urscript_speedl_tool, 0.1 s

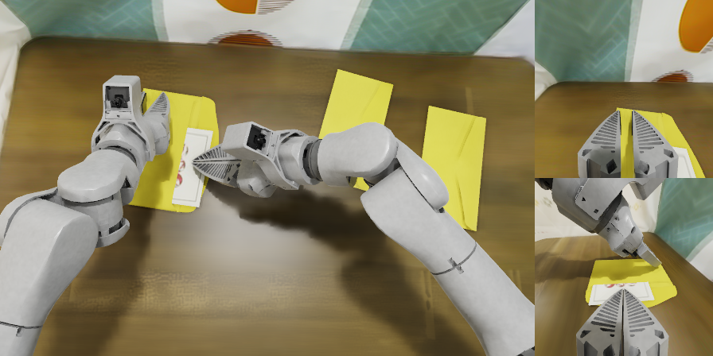R -84 742 241, -73 66 18, 23 -2 97, 0. L -175 740 361, 1 69 73, 100 0 -1, 25. Base. Camera 762, 4 96 28, 100 -4 0

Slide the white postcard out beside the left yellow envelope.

speedl(in_tool([-0.030, 0.000, -0.030, 0.00, 0.00, 0.00]), a=5) # right
rq_move(255) # right
speedl(in_tool([0.000, 0.000, 0.000, 0.00, 0.00, 0.00]), a=5) # left
rq_move(199) # left
set_base([0.000, 0.000, 0.00])
